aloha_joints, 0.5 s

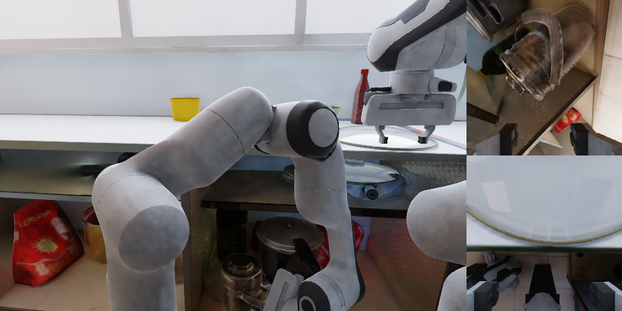R joints 0 -41 1 -147 -1 104 45, 329 -273 698, -2 -2 -100, 2 -100 2, 78. L joints -50 58 -13 -126 77 92 -8, 277 69 231, 68 71 -21, -59 35 -72, 47. Camera -387 71 839, 96 11 -26, 11 -99 0
[-0.877, 1.014, -0.230, -2.191, 1.336, 1.606, -0.144, 0.60, 0.000, -0.719, 0.016, -2.566, -0.010, 1.823, 0.781, 1.00]

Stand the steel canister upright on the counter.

[-1.033, 1.307, -0.108, -1.982, 1.537, 1.541, -0.312, 0.60, 0.000, -0.719, 0.016, -2.566, -0.010, 1.823, 0.781, 1.00]
